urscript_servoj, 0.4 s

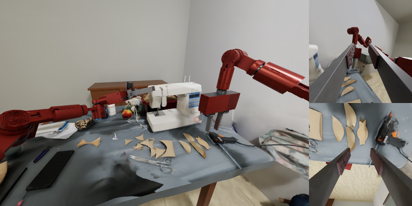R joints 23 80 8 -44 98 115 17, 509 -262 131, 0 0 -100, 34 -94 0, 43. L joints -18 78 40 -52 -57 -81 -80, 533 23 308, -23 -93 29, -95 28 15, 30. Torso joints 480. Base. Camera 99 0 426, 92 1 -38, 2 -100 0
servoj([0.4006, 1.3878, 0.1398, -0.7606, 1.7053, 1.9998, 0.2908]) # right
rq_move(138) # right
servoj([-0.3093, 1.3653, 0.6967, -0.8992, -0.9991, -1.4064, -1.3980]) # left
rq_move(172) # left
set_torso([0.480])
set_base([0.000, 0.000, 0.0000])

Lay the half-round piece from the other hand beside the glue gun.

halt
